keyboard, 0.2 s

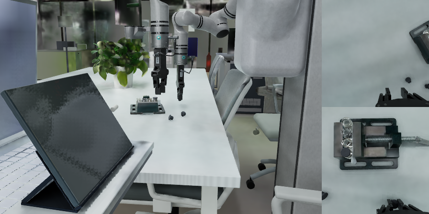R 82 239 1279, -1 100 0, -9 0 100, 18. L -2 161 992, 1 100 0, 41 0 91, 30. Camera 283, 0 22 98, 100 0 0

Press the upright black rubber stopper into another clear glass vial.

R> a23 r9 s15 x7 L> d7 f11 w9 q5
